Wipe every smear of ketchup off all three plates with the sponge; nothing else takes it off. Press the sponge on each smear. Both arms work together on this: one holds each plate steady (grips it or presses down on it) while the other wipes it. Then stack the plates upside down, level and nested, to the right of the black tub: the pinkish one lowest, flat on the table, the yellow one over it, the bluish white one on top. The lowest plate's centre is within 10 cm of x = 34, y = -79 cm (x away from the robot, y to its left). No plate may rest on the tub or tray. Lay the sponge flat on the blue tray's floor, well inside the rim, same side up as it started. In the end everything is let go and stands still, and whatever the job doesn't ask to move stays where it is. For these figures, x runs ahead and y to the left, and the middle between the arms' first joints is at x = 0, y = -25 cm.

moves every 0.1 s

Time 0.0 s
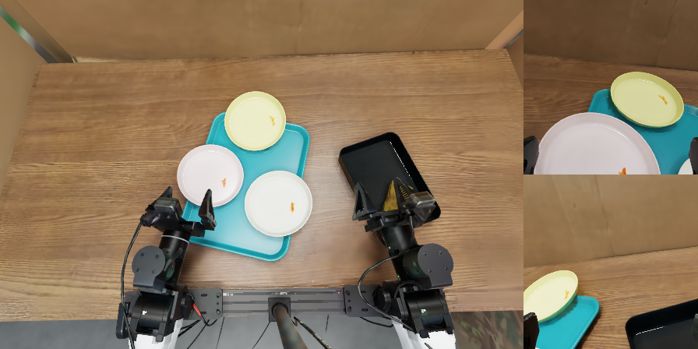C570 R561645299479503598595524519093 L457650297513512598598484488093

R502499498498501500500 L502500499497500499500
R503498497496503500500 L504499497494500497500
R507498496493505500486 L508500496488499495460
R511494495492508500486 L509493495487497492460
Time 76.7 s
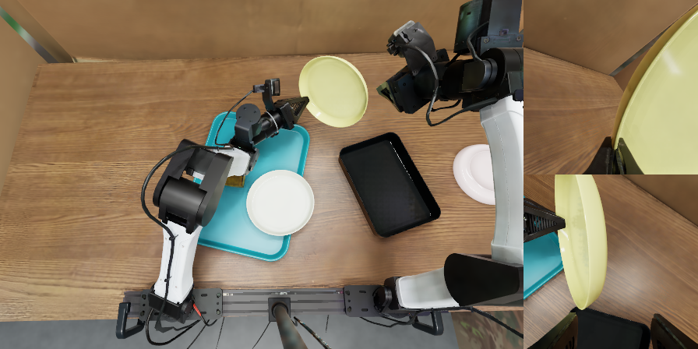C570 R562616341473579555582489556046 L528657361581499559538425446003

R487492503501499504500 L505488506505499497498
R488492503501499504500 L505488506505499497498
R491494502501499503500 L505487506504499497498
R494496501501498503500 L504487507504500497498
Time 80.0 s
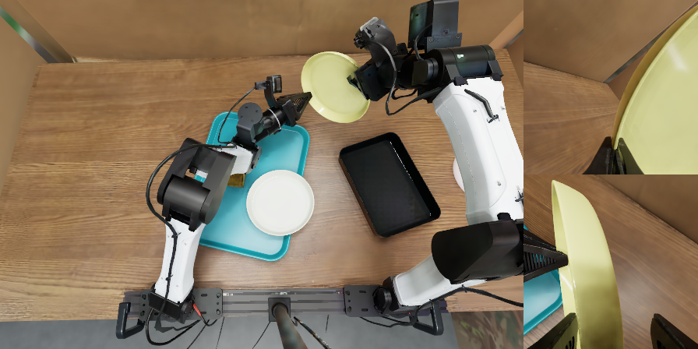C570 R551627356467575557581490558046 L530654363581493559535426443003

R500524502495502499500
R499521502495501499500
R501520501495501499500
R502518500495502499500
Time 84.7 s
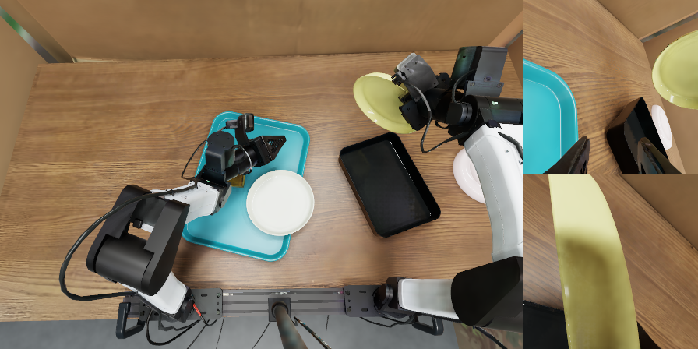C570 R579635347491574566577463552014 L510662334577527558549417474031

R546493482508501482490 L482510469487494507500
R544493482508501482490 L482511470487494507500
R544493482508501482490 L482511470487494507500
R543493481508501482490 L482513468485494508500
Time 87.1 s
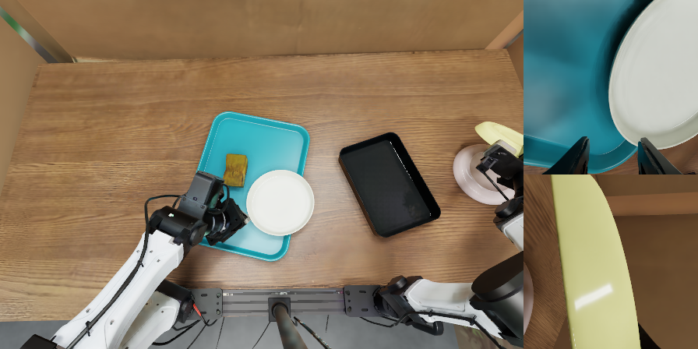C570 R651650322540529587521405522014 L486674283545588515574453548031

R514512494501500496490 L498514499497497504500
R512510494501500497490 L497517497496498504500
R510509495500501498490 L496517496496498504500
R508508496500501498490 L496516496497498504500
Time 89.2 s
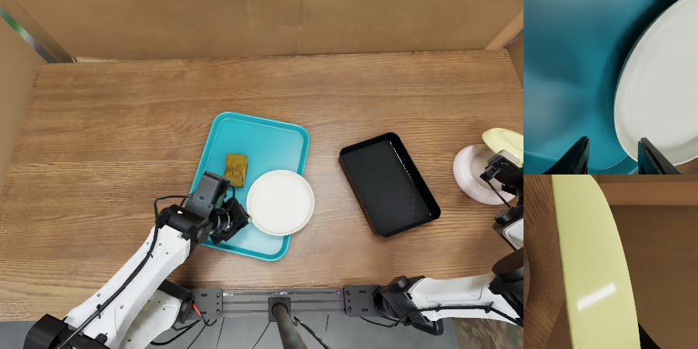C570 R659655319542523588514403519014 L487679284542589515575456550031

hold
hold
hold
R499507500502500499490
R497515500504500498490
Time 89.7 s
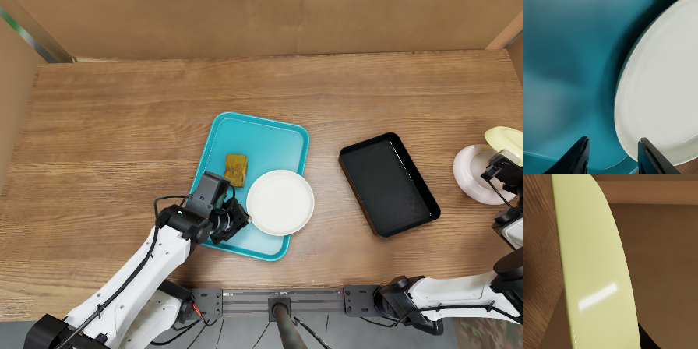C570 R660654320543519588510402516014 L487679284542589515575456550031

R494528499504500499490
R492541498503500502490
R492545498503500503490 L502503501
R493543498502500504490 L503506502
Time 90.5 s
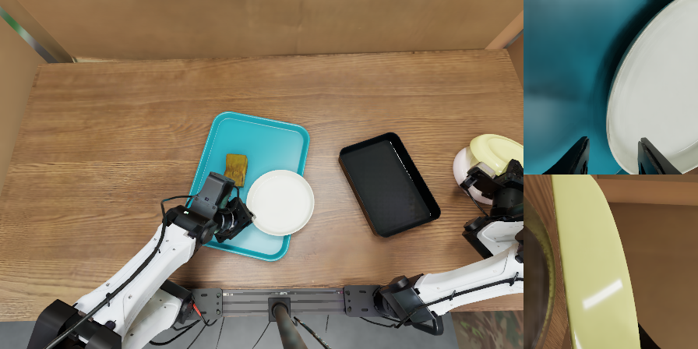C570 R659670319544510589505401509014 L489682285544588517574454549031

R493513494500500504490 L503516499497499502500
R493510494500499503490 L502512500
R493506494 L502510501
R493503493 L503510502
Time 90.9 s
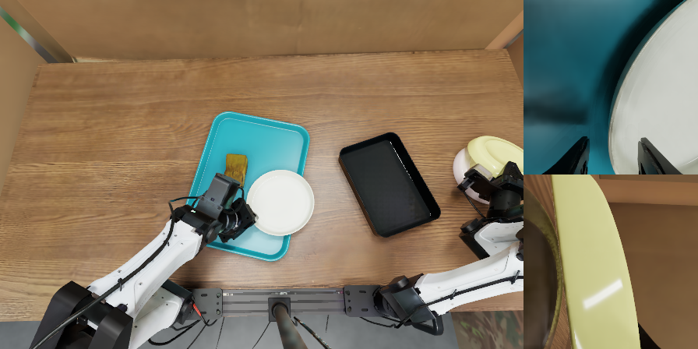C570 R658671318545510589505401509014 L491686286543589516574455549031

R493502492500499502490 L502510501
R492502492 L502509500
R493502493 L502508501
R493502495 L501506501
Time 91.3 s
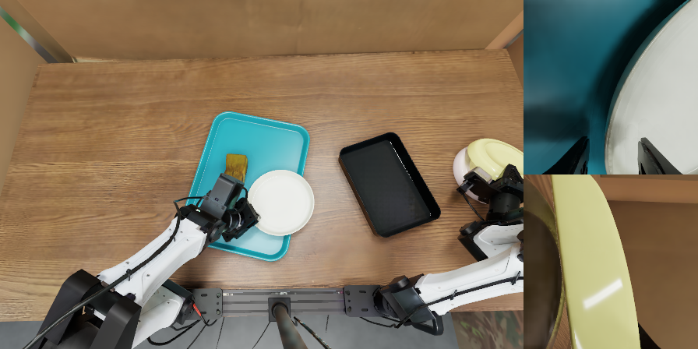C570 R658671317545510589505400509014 L492687286543589516574455549031

R493503496 L500505500
R493503497 L499503500
R493503497 L499503500
R494503497 L499503500
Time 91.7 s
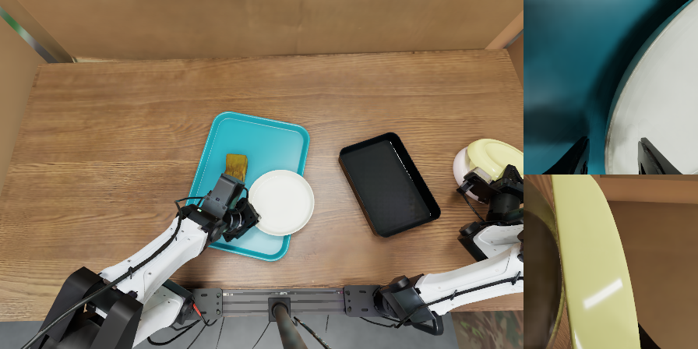C570 R658672316545510589505400509014 L492688286543589515574455550031

R494503497 L499503500
R495502498 L499502500
R497500499
hold
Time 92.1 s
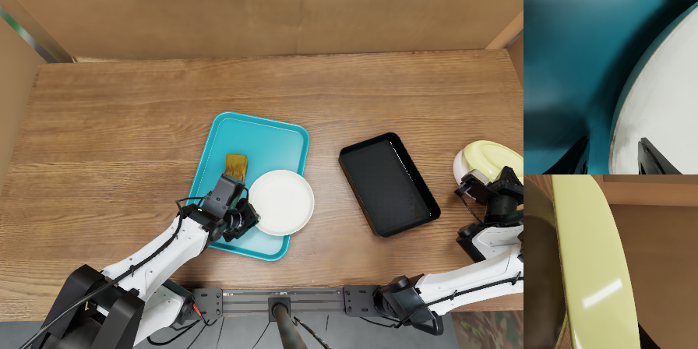C570 R656673316544511589506401509014 L492689286542589515575456550031

hold
hold
hold
hold
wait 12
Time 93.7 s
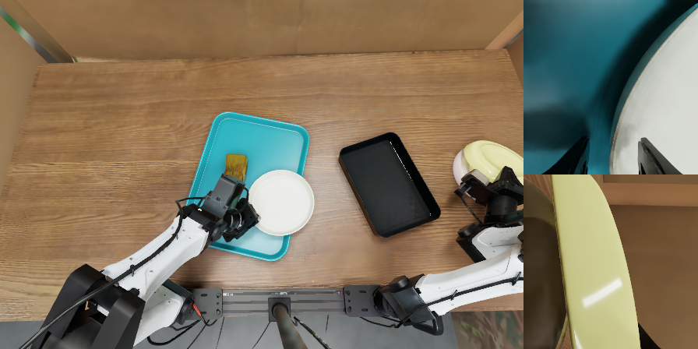C570 R656673316543511589507401509014 L492689286542589515575457550031

R499503497496500502490 L500500501501500500469
R498507494493500504490 L500500501501500500469
R495510487490500506529 L500500500500500500491
R492516481487500507529
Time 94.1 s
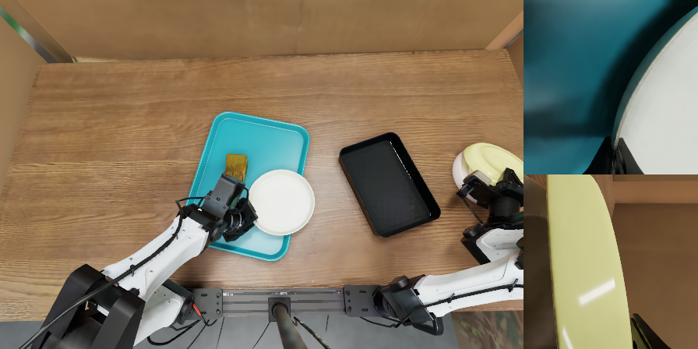C570 R655674313543521588514402516031 L492689286542589515575456550003

R488517476488499506520
R488508477491498501500
R486505477494497500500 L500489500503501498498
R484508477495497500500 L500479499506502497498
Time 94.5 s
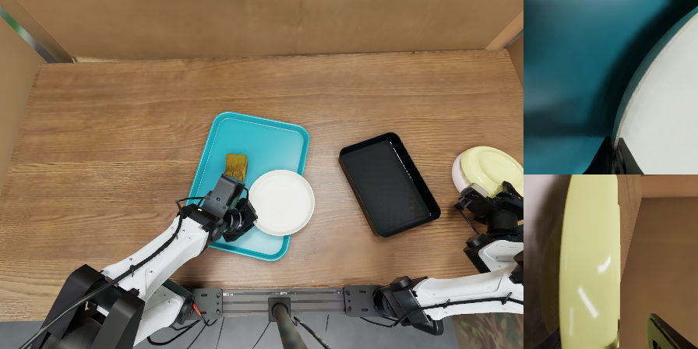C570 R652677304543531585520405524041 L492688286542589515575456550003

R483506478495497501500 L504467508511502495498
R483505480494496502500 L509459518516503493498
R486501484495496500500 L510462520515503494498
R494485490492496499500 L512466527516504494498
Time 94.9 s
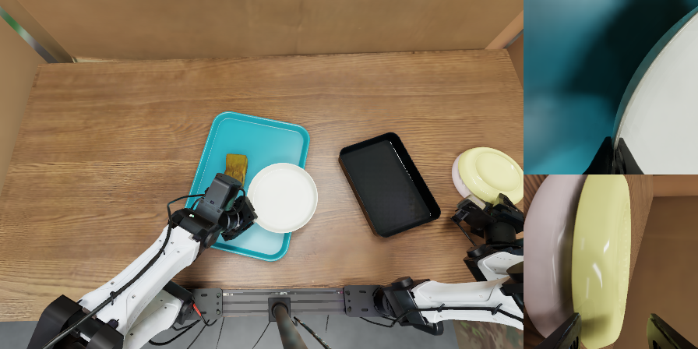C570 R648678296541538583525408530041 L493680288546585523573448544003

R499474493489497500500 L515469534517504493498
R508461498491498495500 L514473533516503493498
R509453507493498493500 L514477532515503494498
R497461511492498500500 L513479533514503494498
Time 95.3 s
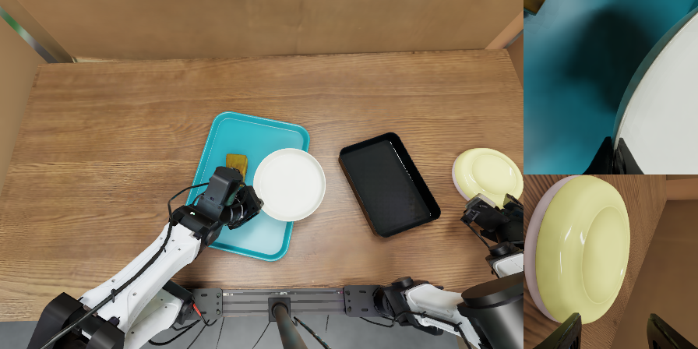C570 R646670294538548579528412539041 L497676295552579533571439535003

R492468512493498501500 L511479531513503495498
R489467517495498501500 L511479531513503495498
R484470518495500504500 L513477532514504494498
R479470520496501506500 L515477534514504493498
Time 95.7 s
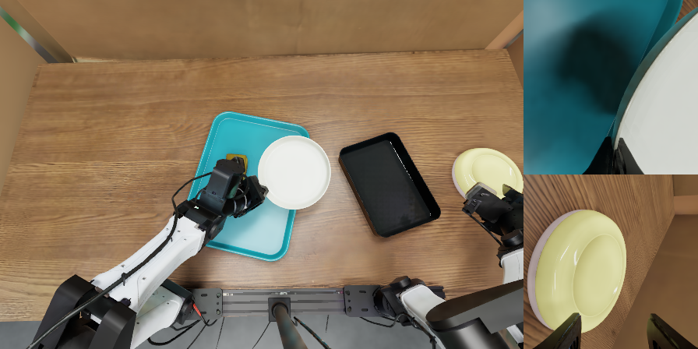C570 R637661298531557576534419548041 L501673305556571542568432525003

R478467521497502507500 L515477533514504493498
R480469519498503507500 L514478530514505494498
R479470519498503508500 L513478530514505494498
R477471519498503509500 L514478532514505494498
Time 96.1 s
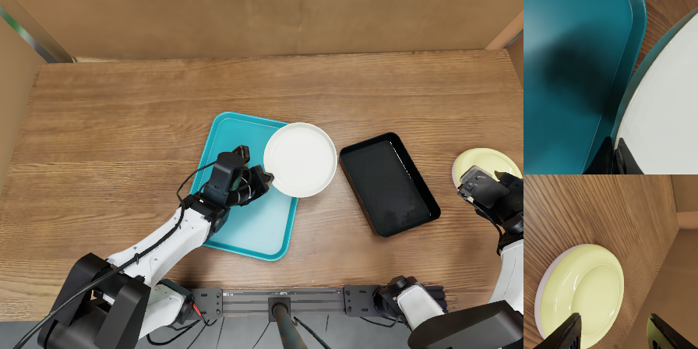C570 R628653303525563573542425551041 L504671313561563549565426514003

R478471520498503508500 L514478531513504494498
R477470520498503508500 L514477531514504494498
R476470520498504509500 L514477531515504494498
R477472519499504509500 L512478530514504495498
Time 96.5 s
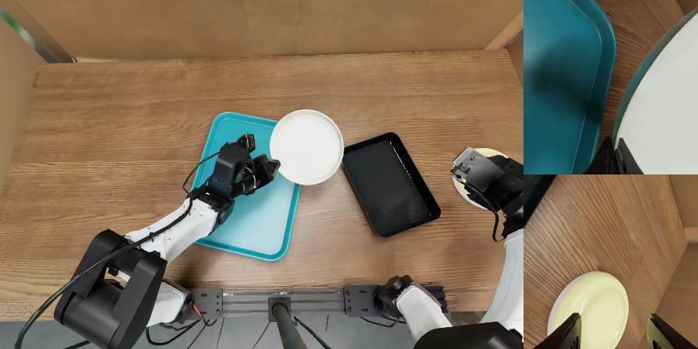C570 R618645309518568571549432554041 L509668321565553555562421503003

R476473521498504510500 L512479531514505495498
R473476522496504511500 L513477533515505494498
R472477524496504512500 L514477533515505494498
R472482524495504513500 L514478531515505494498
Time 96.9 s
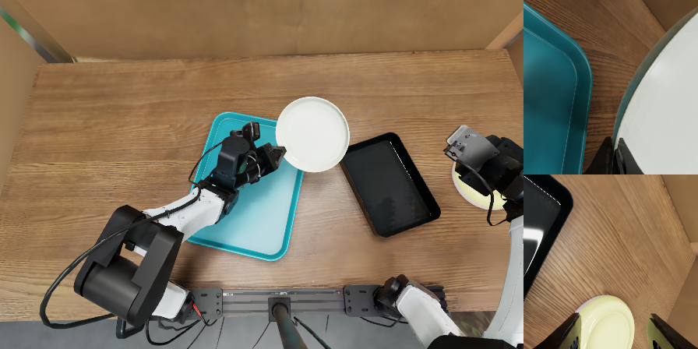C570 R607637314510573568557440556041 L513665329569542559557418491003

R471484524495504513500 L513478531515505495498
R470483525496504512500 L512479531514505495498
R469482525496504512500 L512478531515504495498
R468483524496504513500 L512478531515504495498
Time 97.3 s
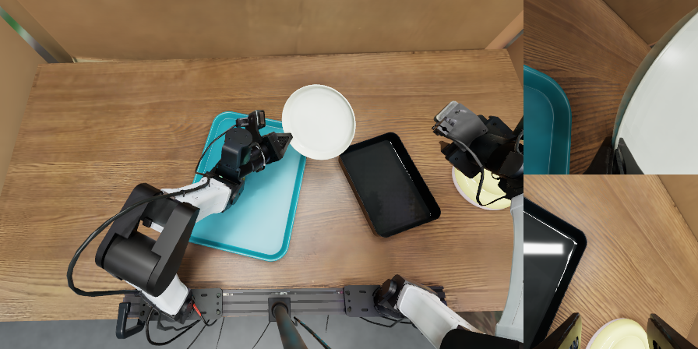C570 R596631321501576565565450557041 L517662338572530562553417479003

R467484525495504513500 L512479530515504495498
R465485525495504513500 L511480530515505495498
R465486525495503513500 L511480530515505495498
R467487523496503513500 L510481529514504496498
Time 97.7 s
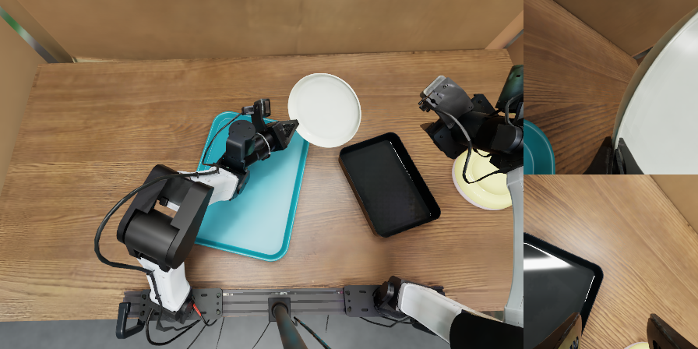C570 R584626327492578562572461558041 L521660346575519563547418467003

R466487524496503513500 L510481528514504496498
R462487524495502514500 L510480528514504496498
R459486525495501514500 L509480528515504496498
R468491520496501512500 L506482522512503497498
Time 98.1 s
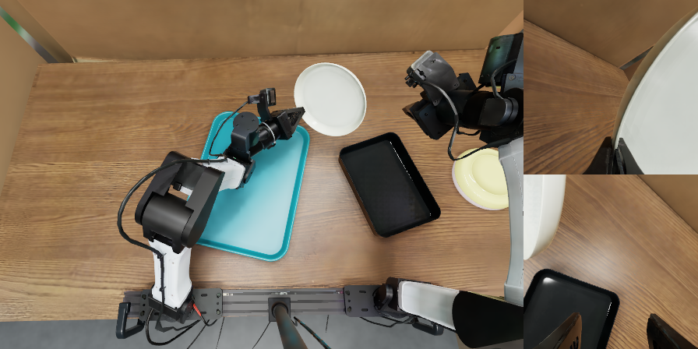C570 R574620333484579560577472558041 L525657354578508563543421457003

R471492518496501511500 L505485519511503497498
R472493516495501511500 L506487518510503497498
R471493517496500510500 L506488518510503497498
R474495515496500509500 L505489515508503498498
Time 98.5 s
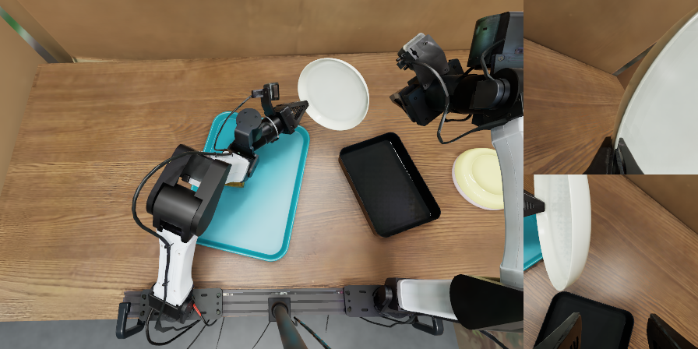C570 R567617337478578558580480557041 L527657358579502562540422451003

R478497513496500508500 L504488513508502498498
R481498512497499507500 L502487512508502498498
R483500510497499506500 L502487511507502498498
R484501509497499505500 L502490509506502499498
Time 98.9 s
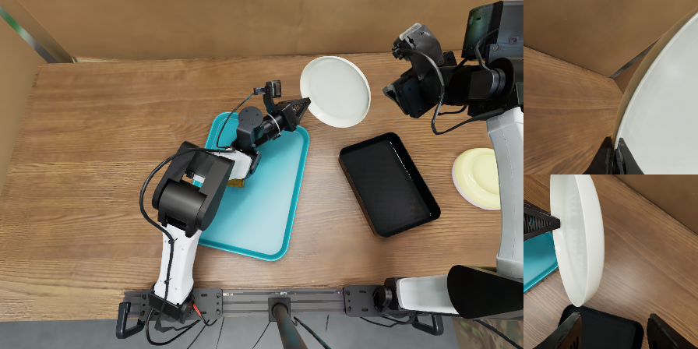C570 R563615340475577558582485555041 L529656360579499561538423449003

R485500509497499505500 L502490509506502499498
R485500509497499505500 L503491509506502498498
R485501510497498504500 L504491509506502498498
R486502509497498504500 L503492507505502499498
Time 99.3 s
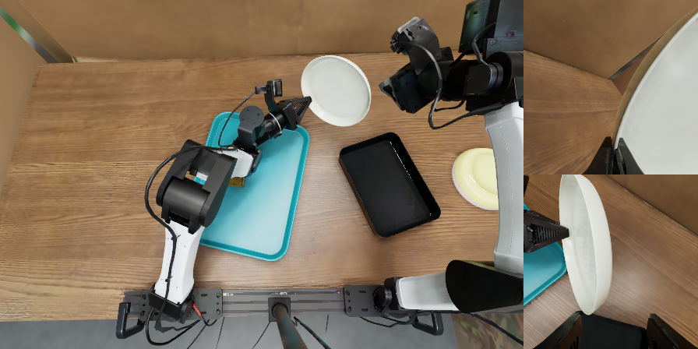C570 R561613341473577558583488555041 L530657361580497560537424447003

R488504507497498503500 L502490506505502499498
R490504505497498502500 L502488505505502499498
R491504505497498501500 L502488505505502499498
R491504505497497501500 L501489504505501499498
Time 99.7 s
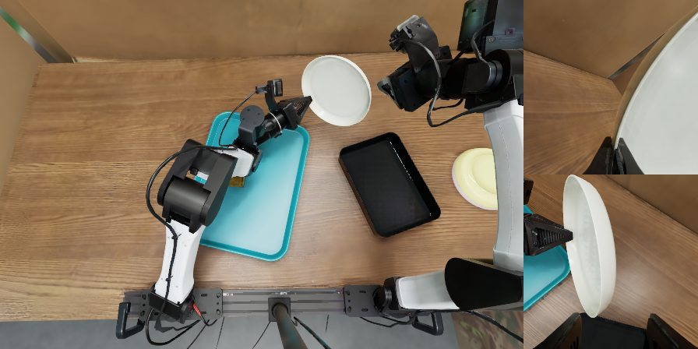C570 R560613341472577558583490554041 L530657362580496560537424446003

R492505506498497501500 L501489504505501499498
R492506506498497501500 L500491503503501499498
R494505505 L500495502
R496502503 L499498502
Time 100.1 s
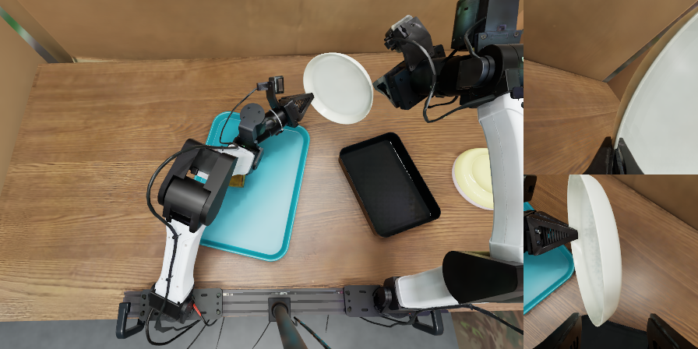C570 R559615343470578556583492556041 L531654362581494559535425444003

R498499501 L498500502
R499498499 L498500502
R500500499 L498500501
R500501500
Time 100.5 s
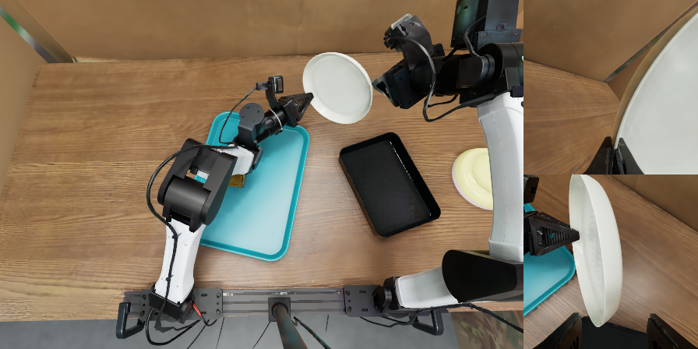C570 R558614343470577556582492556041 L530655362581494559535425444003

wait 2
R499509503499500500500
R498517506498500500500
R496525511
R495533513496500500500
R494539516495500499500
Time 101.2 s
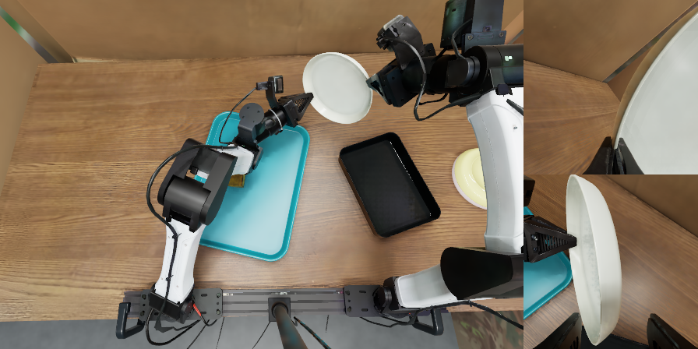C570 R556618347468576556581491558041 L530654362581494559535425444003

R494538516495501499500
R495536514496502499500
R498532512496503498500
R500526508496503498500
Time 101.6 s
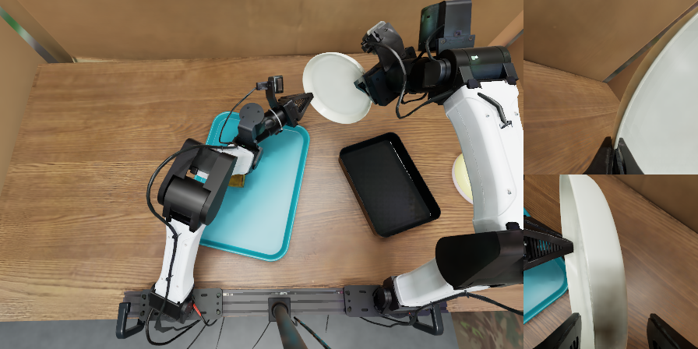C570 R553626352468577555580492559041 L530654362581494559535425444003

R500522507497503499500
R500520507498503499500
R500520506497503499500
R500520505497503499500
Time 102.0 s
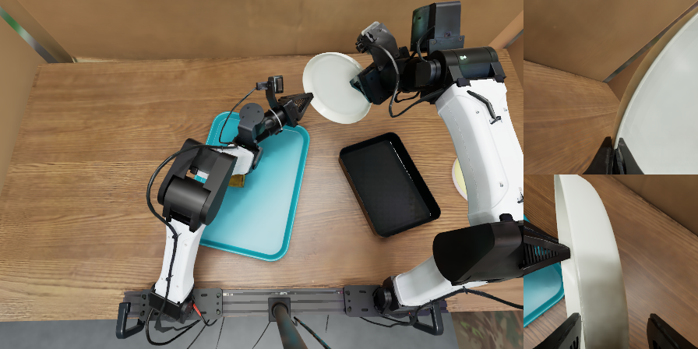C570 R552628354467577555580491559041 L530654362581494559535425443003

R500520506497503499500
R502517504497504499500
R502515503497503500500
R501511503498503500500
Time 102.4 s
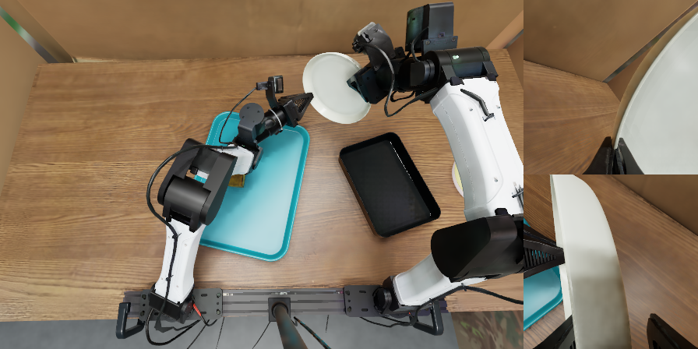C570 R551630355467577555580491559041 L530654362581494559535425443003

R501510503498503500500
R502510502498503500500
R503510502498503500500
R503509502498503500500
R503509501498503499500
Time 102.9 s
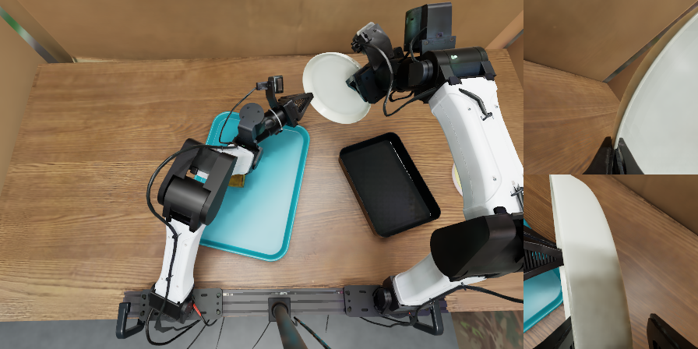C570 R551630356467577555580492559041 L530654362581494559535425443003

R503509501498503499500
R503508501
R502508500
R501506499
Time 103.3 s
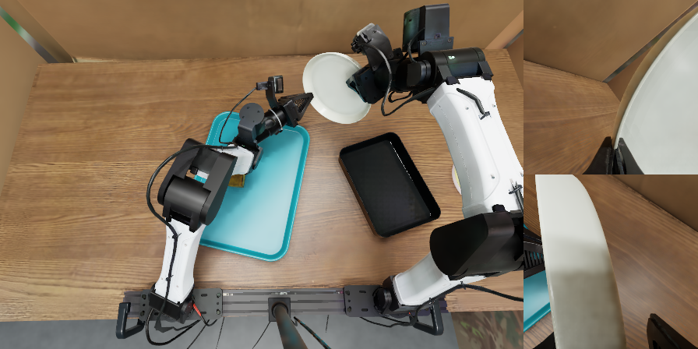C570 R551631356469577555581492557041 L530654362581494559535425443003

R501504499
hold
hold
hold
hold
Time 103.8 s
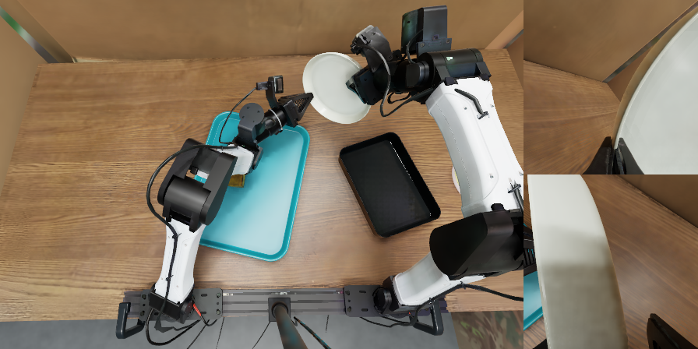C570 R551632356469578555582492557041 L530654362581494559535425443003

R500499500500499500460
R500499500500499500460
R501499501501500500483
R505499503502501499487
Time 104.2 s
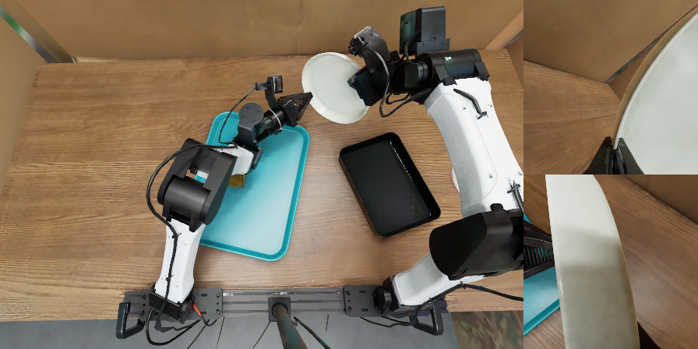C570 R550633355467578553581494559014 L530655363580494559536426444003

R505499502501501499487
R504498502501501498487 L502499499
R503498502 L502499499
R503498502 L502499499
R503498501 L502499499500501500537
R503498501 L501499499500501500537
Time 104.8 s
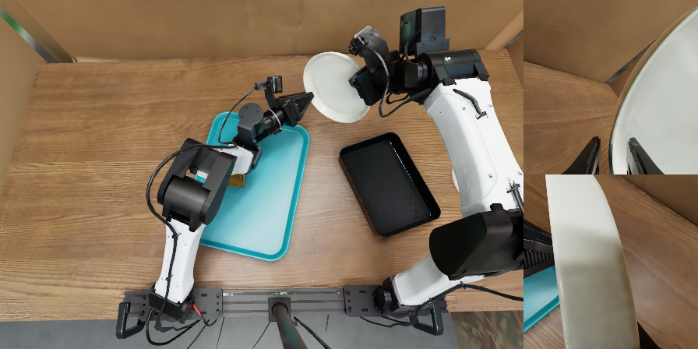C570 R551633356470578554582492557014 L530655363580494559536426444028

R501498500 L501499499500501500522
R496497499500498503490
R494497499500498503490
R494497499500498503490
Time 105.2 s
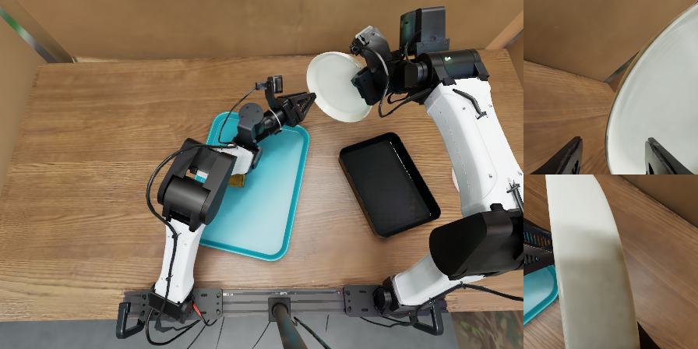C570 R552633356472579555582490556014 L530655363581494559536426443039

R495497499500498503490
R495497499500498503490 L495500495
R496497499 L489501488499500501500
R510493495503500498490 L479503479
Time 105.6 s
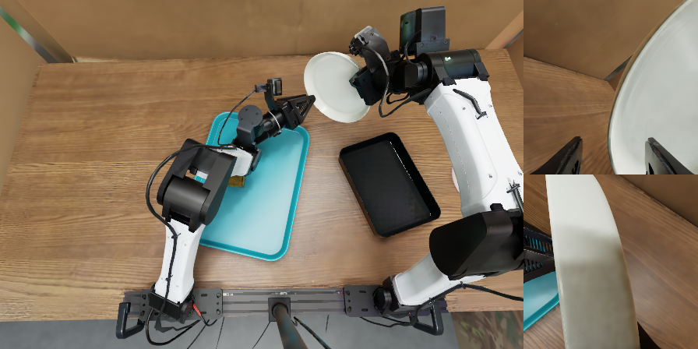C570 R551633356469578554581492558014 L529657360581495558536425444039

R524488492506501495490 L468500475
R524489491506501495490 L473491484
R529489485507501491490 L478490489502498501500
R532491481508501488490 L484492489502499503500
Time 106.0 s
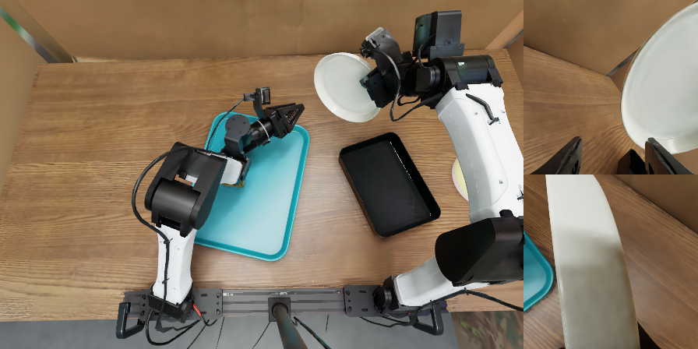C570 R558632355472577558581487557014 L522657355581496559536425445039

R541495477508502485490 L483493487503499504500
R547496477508503483490 L481493488504498505500
R544497478507502483490 L482495490504498505500
R543498478507502483490 L483496490504498506500
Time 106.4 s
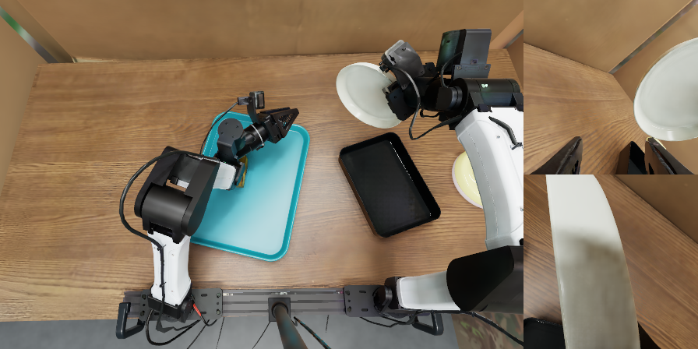C570 R570632349483575564579472554014 L518656352580498559539427445039

R544500477507502482490 L483497489504499507500
R544500477507502483490 L483496489504499507500
R544500476506502482490 L483495489505498507500
R544500476506501482490 L483496489505498508500
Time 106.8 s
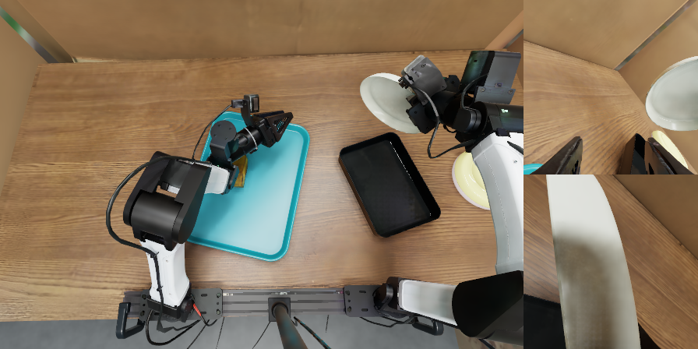C570 R582633344493572569575459551014 L514656349580501560543429444039

R541501476506501482490 L484497489504498508500
R542501476506501482490 L483495489505498508500
R541502475506501482490 L483495489506498509500
R539502476505501483490 L484495489506498509500
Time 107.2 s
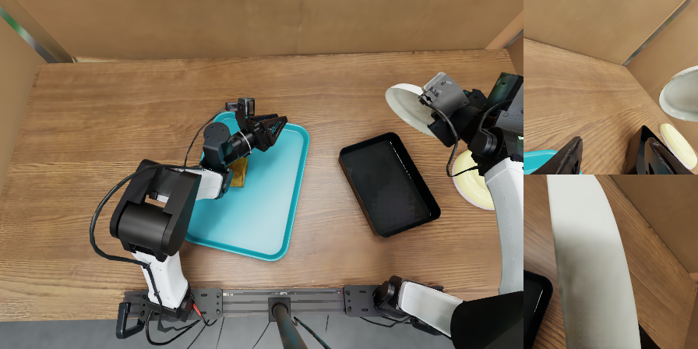C570 R597634338506566575567442546014 L510655346579506561549435443039

R538503476504501484490 L484496489506498509500
R539503476505501483490 L483496489506499509500
R536504476505500484490 L483497489506499508500
R534504476504499485490 L484497489506499508500
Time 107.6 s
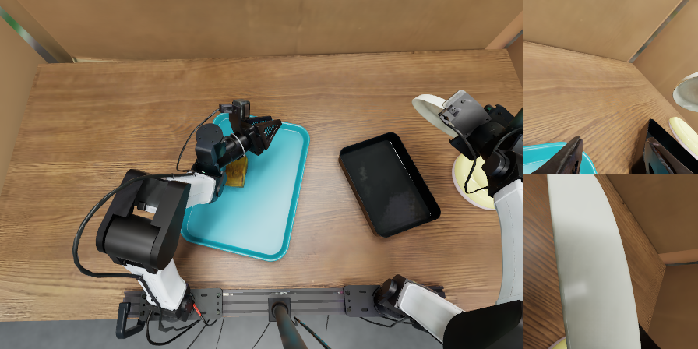C570 R611635332518559579558429539014 L506654343578509562554441441039

R533504477504499485490 L484498488505498509500
R532504478504499485490 L485498488505498509500
R531509478503499486490 L484497489506498508500
R530514479503499487490 L484498490506498508500
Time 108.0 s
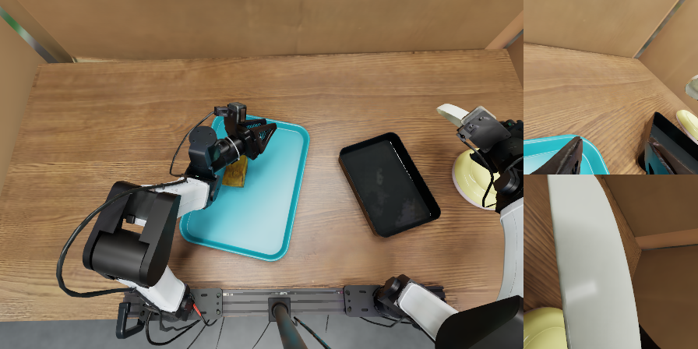C570 R624636327528550582547419534014 L503652340577512563559447439039

R529517480502499488490 L484500490505498508500
R528520480502499488490 L485500489505498509500
R530523481502499488490 L485499489505499509500
R529529481500499490490 L485499489505499508500
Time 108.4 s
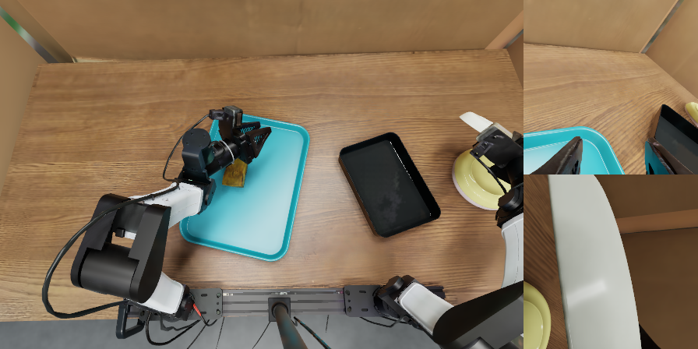C570 R637639322536539585534410527014 L499652338575515564563453438039

R524530482499499492490 L485499490505498507500
R519525484499498493490 L487501490504499507500
R519522486501498493490 L490501493503499506500
R519522486501499493490 L491499496504499505500
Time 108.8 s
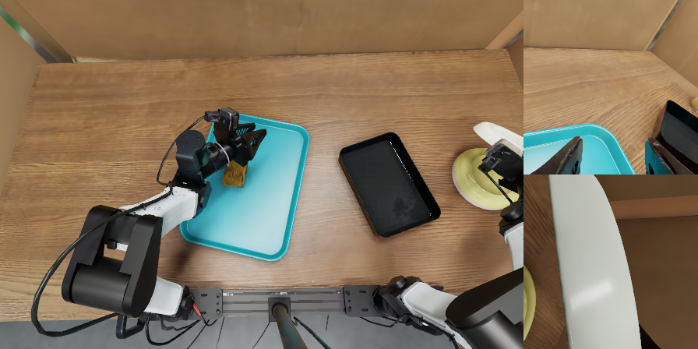C570 R645643318539533586525406524014 L497651336574517565565457437039

R516524487500499495490 L493499497503499504500
R511522488500499497490 L493500497503499503500
R508518490500499497490 L493500497502499503500
R506516492500500498490 L493500498502499503500
